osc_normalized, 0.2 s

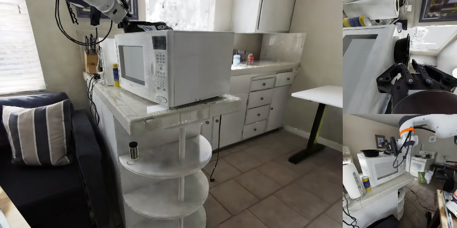R 767 192 373, 90 38 -23, 22 9 97, 30. Camera 58 -629 276, 73 58 -36, 62 -79 0

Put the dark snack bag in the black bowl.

[0.003, -0.100, 0.051, -0.032, 0.055, 0.003, 0.30]
